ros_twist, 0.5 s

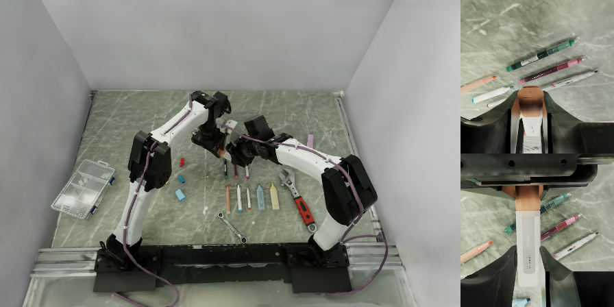R 325 -42 105, 33 60 -73, 87 -49 -1, 23. L 358 18 97, 0 -2 -100, 89 -47 1, 23. Camera -179 18 968, 52 -4 -85, -3 -100 3

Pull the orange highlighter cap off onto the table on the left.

right_twist: {linear: {x: 0.019, y: -0.053, z: 0.002}, angular: {x: 0.01, y: -0.04, z: -0.24}}
right_gripper: {position: 0.000}
left_twist: {linear: {x: -0.034, y: 0.089, z: -0.013}, angular: {x: 0.03, y: 0.00, z: 0.02}}
left_gripper: {position: 0.000}
